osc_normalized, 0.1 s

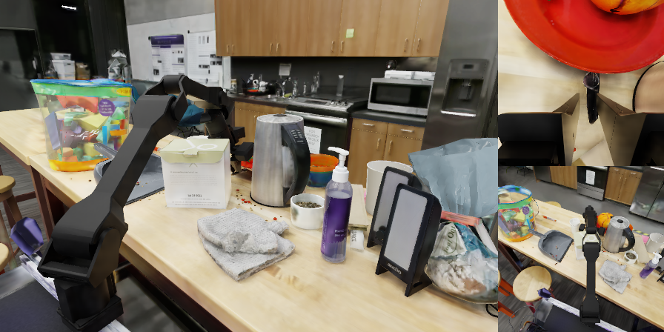R 550 150 41, 37 -11 -92, -4 -99 10, 16. Camera -163 -399 362, 78 54 -33, 57 -82 -1

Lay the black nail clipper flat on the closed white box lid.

[0.000, 0.000, 0.000, 0.000, 0.000, 0.000, 1.00]
